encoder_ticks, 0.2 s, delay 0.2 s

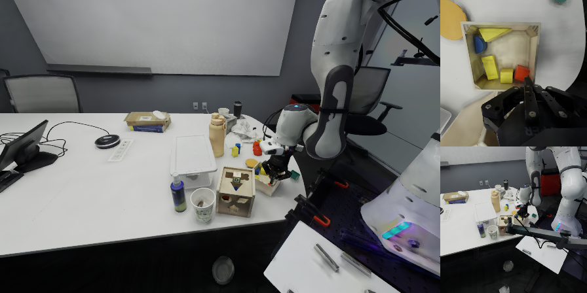R joints -2 36 -10 -151 -45 189 -64, 352 -12 73, 0 1 -100, -99 -13 0, 1. Camera 162 524 598, 58 -59 -56, -69 -72 4
2022,2455,1938,329,1531,4201,1323,1

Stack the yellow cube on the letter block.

2075,2539,1910,379,1560,4239,1339,0
